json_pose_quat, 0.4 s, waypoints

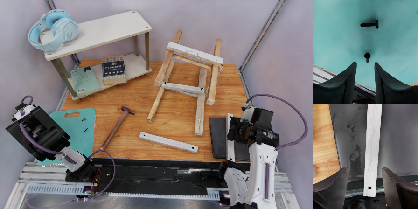R 163 -354 127, 56 -10 -82, -17 -99 0, 55. L 135 480 35, 5 5 -100, 80 -61 0, 24. Camera -173 15 846, 57 -1 -82, 3 -100 3
{"right": {"position": [0.163, -0.354, 0.127], "rotation": [0.027, 0.952, -0.079, 0.295], "gripper": 0.055}, "left": {"position": [0.135, 0.480, 0.035], "rotation": [0.014, -0.895, -0.444, -0.032], "gripper": 0.024}}

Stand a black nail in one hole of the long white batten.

{"right": {"gripper": 0.054}, "left": {"position": [0.137, 0.482, 0.016], "rotation": [0.020, -0.891, -0.452, -0.039], "gripper": 0.023}}
